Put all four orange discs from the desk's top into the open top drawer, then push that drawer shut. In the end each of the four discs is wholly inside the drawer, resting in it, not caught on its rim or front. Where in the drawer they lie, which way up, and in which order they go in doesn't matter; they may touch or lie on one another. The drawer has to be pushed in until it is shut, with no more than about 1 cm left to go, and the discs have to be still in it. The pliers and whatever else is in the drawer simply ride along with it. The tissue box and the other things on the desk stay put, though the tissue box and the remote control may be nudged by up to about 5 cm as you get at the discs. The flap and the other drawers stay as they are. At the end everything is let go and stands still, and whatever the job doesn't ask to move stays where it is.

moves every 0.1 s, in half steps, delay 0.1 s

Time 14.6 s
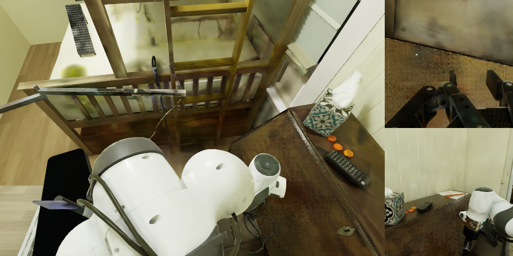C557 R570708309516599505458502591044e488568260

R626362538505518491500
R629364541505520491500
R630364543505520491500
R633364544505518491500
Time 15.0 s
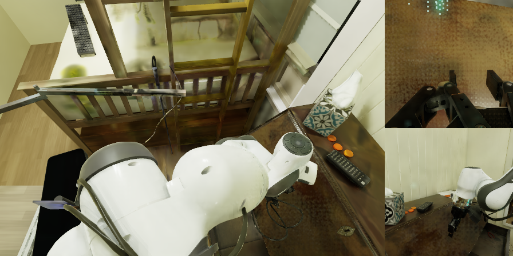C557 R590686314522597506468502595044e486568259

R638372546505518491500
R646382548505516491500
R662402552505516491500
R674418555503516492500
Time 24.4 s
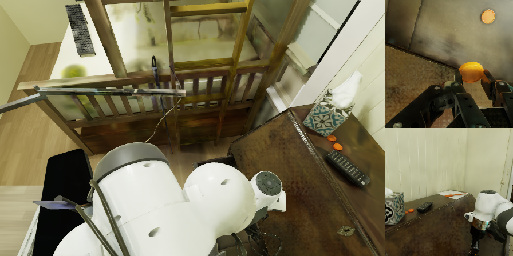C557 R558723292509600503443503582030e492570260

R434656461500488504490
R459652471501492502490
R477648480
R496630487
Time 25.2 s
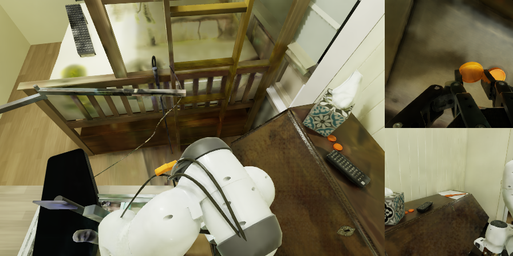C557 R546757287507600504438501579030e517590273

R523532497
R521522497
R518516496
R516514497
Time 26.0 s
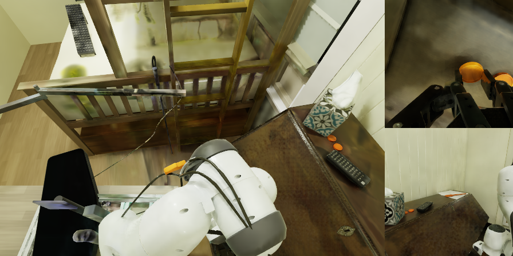C557 R546761287507600504439501579037e521594275

R515510495499500498514
R515508495499498498505
R512508496
R508506498
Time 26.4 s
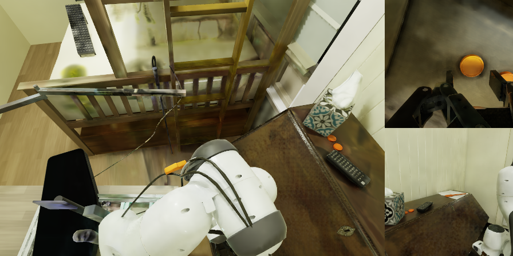C557 R548762287507600503439502579051e521595275

R504504498
hold
hold
hold
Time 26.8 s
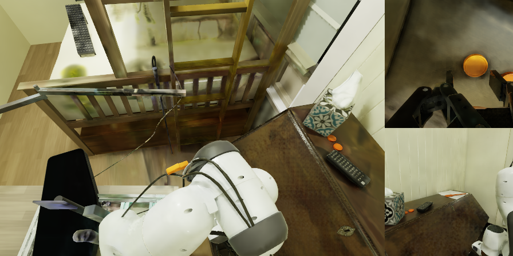C557 R548762286507600503438502578051e522596275

hold
R500474500
R500450500
R506398504
R506350504500500500500
R520310513503494501500
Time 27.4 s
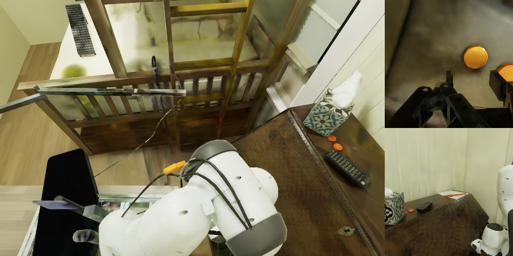C557 R552756288509600504438502578051e516589271

R528288520504490500500
R545290529505486497500
R561300528505484496500
R574322537506480495500
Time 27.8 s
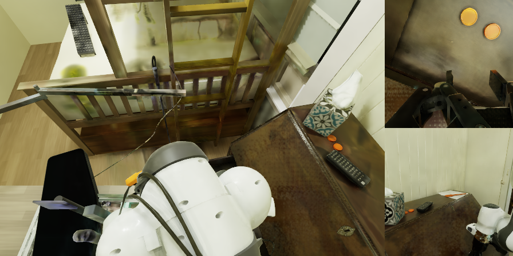C557 R561728294511599509434501575051e499573261

R587340551507478496500
R597352561507476496500
R604360567508476498500
R609362567510476497500
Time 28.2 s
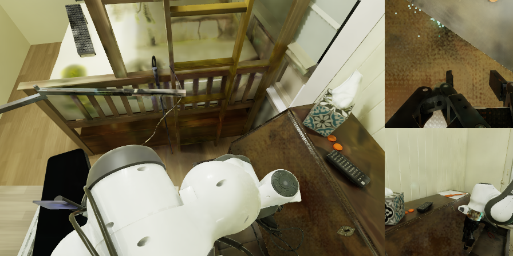C557 R574707302514598514427501568051e487568257

R610364569510476497500
R612364570510474497500
R613364571510474497500
R618370573511474499500
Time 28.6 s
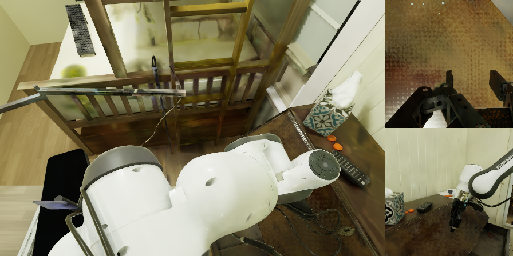C557 R592685312516596521419501558051e487568257

R624378575511476499500
R637392575511476499500
R649404576509478500500
R662434572507480501500
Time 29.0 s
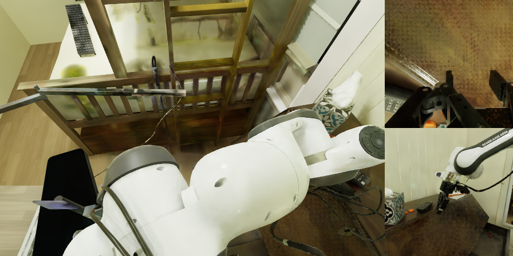C557 R612663323517594529412502547051e496572259

R675460566507482501500
R667494563505484502500
R658516563504488503500
R626532565499492503500
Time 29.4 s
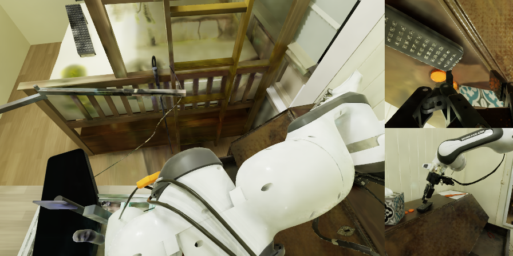C557 R632657331516592535408500540051e511581262

R599536570496494502500
R565532564494496501500
R542524558494498501500
R523512538492502502500
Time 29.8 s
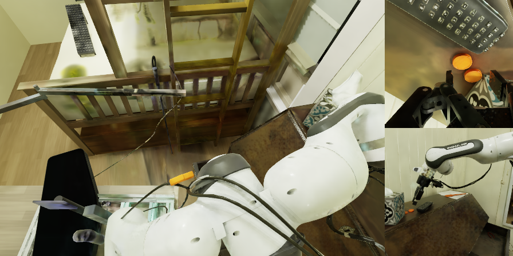C557 R646663340514591538407499536051e525596267

R512502521492504502500
R506496508492504502500
R502496504490504503500
R496498502490504503500
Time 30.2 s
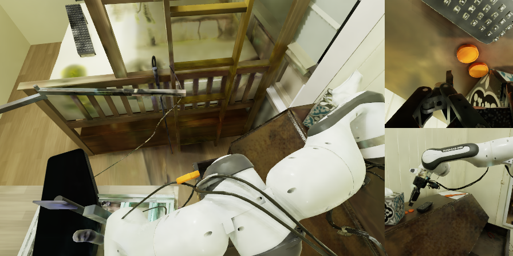C557 R648663343514591539406499535051e528601269

R496502502490506503500
R497502504492506502500
R497504504494504501500
hold
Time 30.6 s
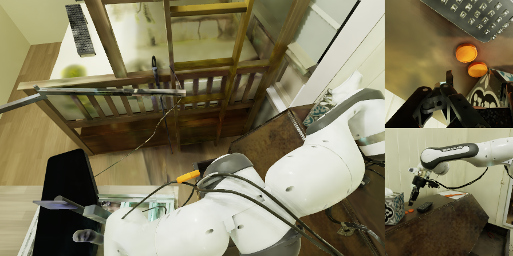C557 R647663343514593535407500537051e528602270

hold
R502500495
R502498495
hold
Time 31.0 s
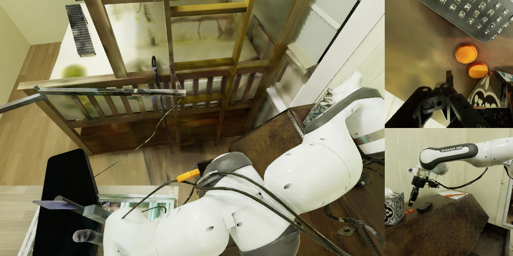C557 R648663343514593534407500538051e528602271

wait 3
R498506501
R498512501
R498522501
R498530501
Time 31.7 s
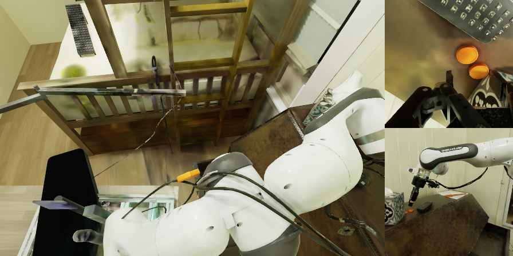C557 R648664343514593534407500538051e529602271

R498534501
R498536501
R498536501
R498534501
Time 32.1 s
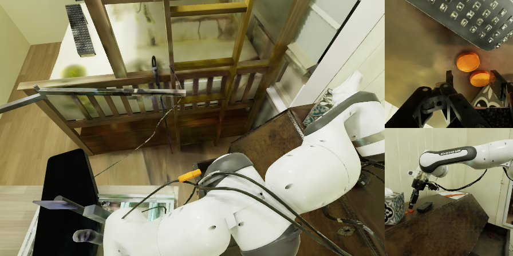C557 R648669343513593534408499538051e529604271

R498528501
R498522501
R498516501
R497512499
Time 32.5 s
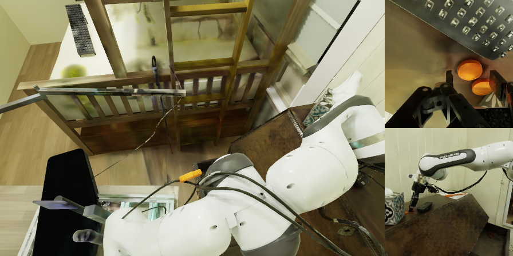C557 R648672343513593533408499538051e530604271

R497508499
R497504499
R497504499
hold
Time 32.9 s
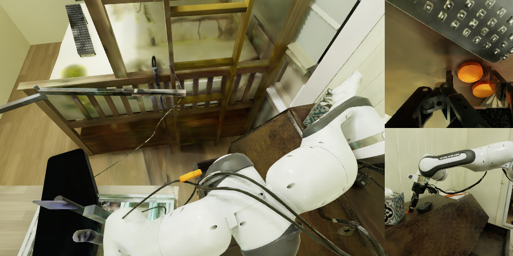C557 R648673343513593533408499539051e530604271

R496502500
R495498498
R492496497
R492496497
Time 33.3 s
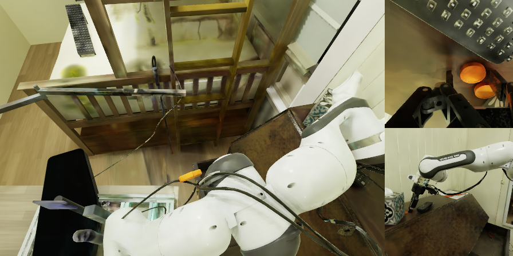C557 R648674343515593534407501538051e529604271

R495496498
R496496500
R499496503
hold
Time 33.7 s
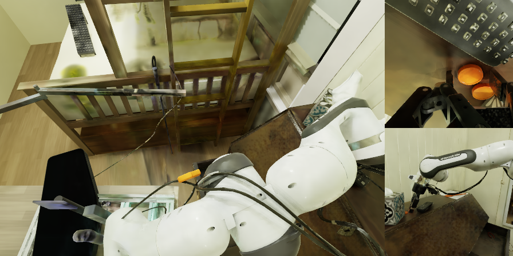C557 R647673342514593534407500537051e529603271

hold
hold
hold
hold
R503500501502500499460
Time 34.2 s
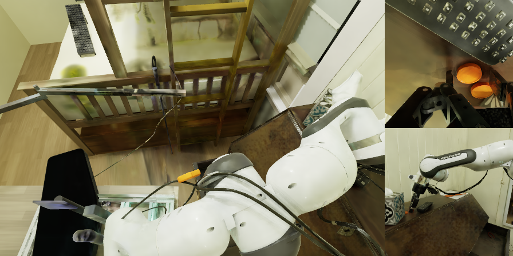C557 R647673343514593534407500537051e529602271

R503500501502500499460
R502502499500500500460
R500502500500500500462
R500502500500500500470
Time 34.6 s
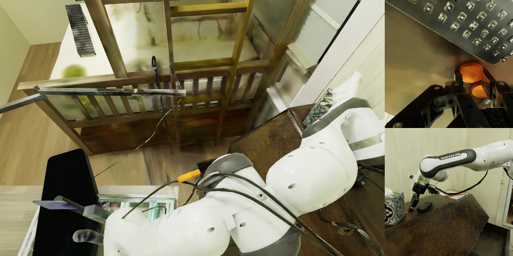C557 R647673343514593535407500538030e529602270

R500502500500500500470
R500502500500500500470
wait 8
R500480500
R500458500
R487410500499502503490
R474366497
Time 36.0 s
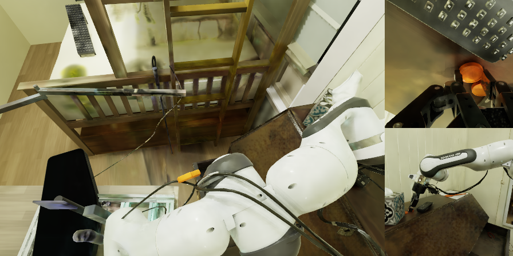C557 R647670343515592535407500537030e528600270

R429382491495508504490
R423418489495510504490
R375462481493514508490
R341510476490518512490
